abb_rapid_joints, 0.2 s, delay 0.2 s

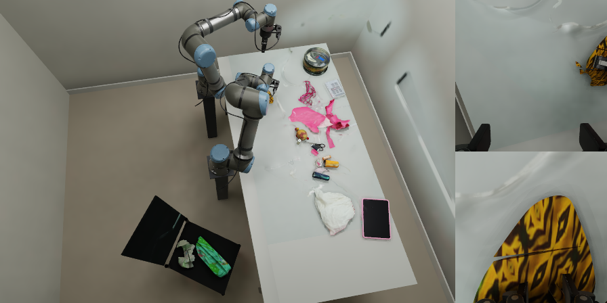R joints -27 -119 -102 -49 91 91, 387 171 34, 0 0 -100, -47 -88 0, 35. L joints -63 -77 -107 -87 92 43, 406 376 299, -1 0 -100, -28 -96 0, 88. Camera -65 -995 1866, 6 39 -92, 99 -16 0
T_ROB_R: MoveAbsJ [-26.9,-118.5,-101.8,-48.8,91.4,90.8], vmax, fine, tool0;
T_ROB_R: g_MoveTo 35.0;
T_ROB_L: MoveAbsJ [-62.7,-76.8,-107.2,-86.6,91.8,43.2], vmax, fine, tool0;
T_ROB_L: g_MoveTo 87.6;

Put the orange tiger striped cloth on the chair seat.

T_ROB_R: MoveAbsJ [-30.7,-108.0,-103.2,-57.9,91.5,87.0], vmax, fine, tool0;
T_ROB_R: g_MoveTo 0.0;
